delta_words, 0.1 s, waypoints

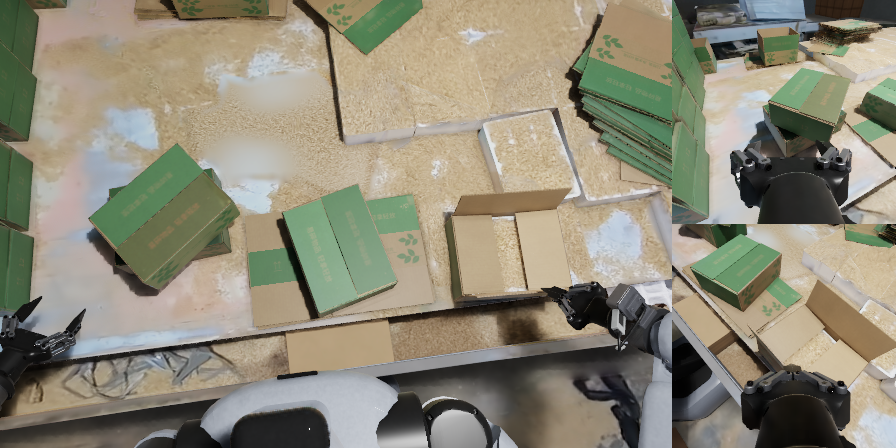R 419 992 153, -36 84 41, 61 -12 79, 0. L -530 963 120, 20 58 79, 97 2 -26, 90. Camera 1208, 0 96 28, 100 0 0

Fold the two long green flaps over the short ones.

R left 5 down 35 near 25 tipnear 2 tipleft 1
